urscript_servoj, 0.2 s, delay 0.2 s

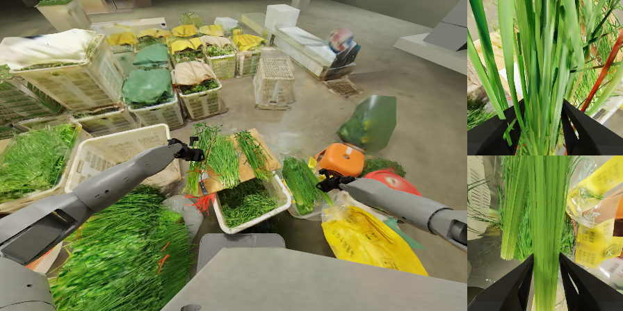R joints -36 -66 84 67 -63 -20 16, 475 -545 302, 30 14 -94, 42 -91 0, 43. L joints 35 59 -58 -97 99 48 -23, 569 256 505, 29 -32 -90, -23 -94 26, 53. Torso joints -606. Base. Camera 162 59 1176, 54 -1 -84, 0 -100 1
servoj([-0.6286, -1.1497, 1.4638, 1.1773, -1.1041, -0.3419, 0.2744]) # right
rq_move(134) # right
servoj([0.6057, 1.0278, -1.0118, -1.6996, 1.7265, 0.8307, -0.3977]) # left
rq_move(105) # left
set_torso([-0.606])
set_base([0.000, 0.000, 0.0000])

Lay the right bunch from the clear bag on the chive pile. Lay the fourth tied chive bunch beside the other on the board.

rq_move(160) # right
servoj([0.6786, 0.9283, -1.0925, -1.6813, 1.8510, 0.7757, -0.5493]) # left
rq_move(135) # left
set_base([0.000, 0.000, -0.0004])
